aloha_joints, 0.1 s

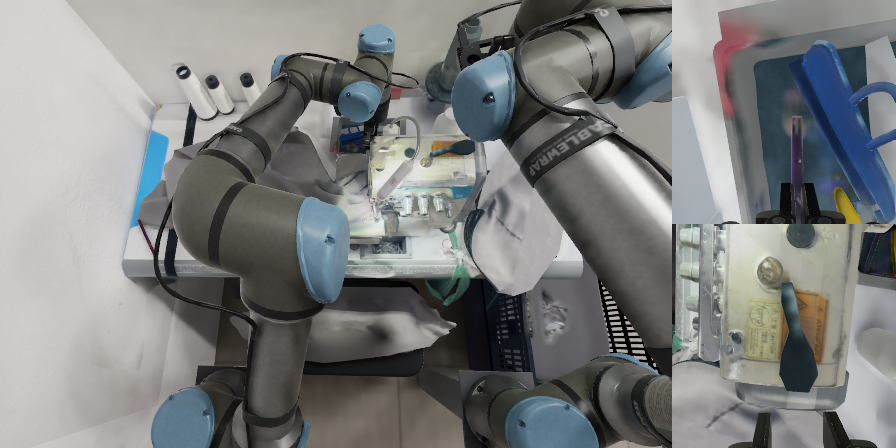R joints -67 -92 -90 -89 88 288, 520 -235 486, 0 -1 -100, 100 9 0, 34. L joints -106 -137 -66 -77 88 -94, 658 -32 208, -15 3 -99, 97 -21 -15, 7. Camera 146 7 1041, 32 6 -95, 1 -100 -6
[-1.848, -2.383, -1.155, -1.342, 1.530, -1.637, 0.08, -1.165, -1.614, -1.565, -1.555, 1.545, 5.019, 0.39]

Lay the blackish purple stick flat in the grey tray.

[-1.849, -2.383, -1.158, -1.340, 1.531, -1.633, 0.23, -1.165, -1.614, -1.565, -1.555, 1.545, 5.019, 0.39]
